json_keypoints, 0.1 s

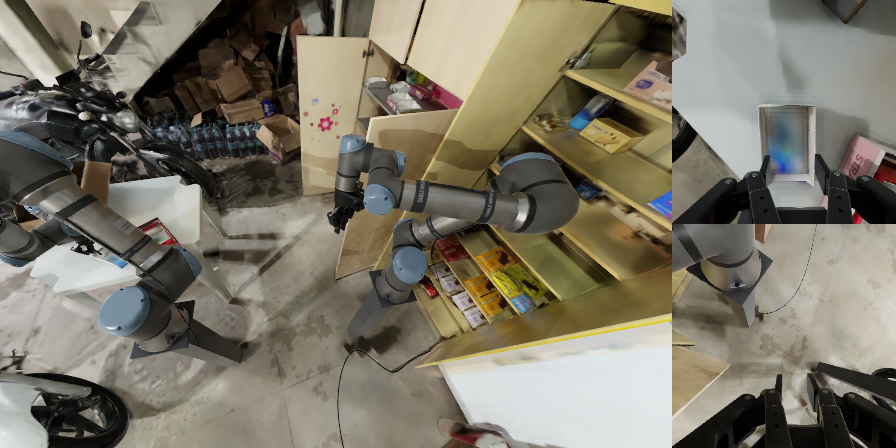R 167 -206 436, -29 7 -95, -52 83 22, 30. L 445 821 93, 0 0 -100, 86 -51 0, 52. Camera -274 -24 1078, 57 -21 -79, -21 -97 11
{"right": {"points": [202.5, -215.5, 550.1, 180.5, -227.4, 430.0, 154.4, -185.6, 441.3]}, "left": {"points": [444.5, 820.7, 213.3, 475.7, 802.9, 93.3, 413.9, 839.6, 93.3]}}

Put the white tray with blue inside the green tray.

{"right": {"points": [202.4, -215.3, 550.2, 180.3, -227.3, 430.2, 154.4, -185.7, 441.4]}, "left": {"points": [441.2, 824.9, 210.5, 472.8, 807.2, 90.4, 409.9, 843.3, 90.5]}}
